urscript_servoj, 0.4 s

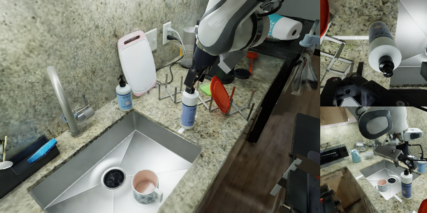R joints -10 21 -8 -129 16 160 -25, 558 -187 369, 19 -1 -98, 14 99 1, 87. Camera 369 401 795, 37 -66 -65, -87 -49 0
servoj([-0.1761, 0.3741, -0.1377, -2.2441, 0.2779, 2.7978, -0.4321])
rq_move(1)

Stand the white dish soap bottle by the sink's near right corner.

servoj([-0.2003, 0.4853, -0.1038, -2.1958, 0.3065, 2.8848, -0.4568])
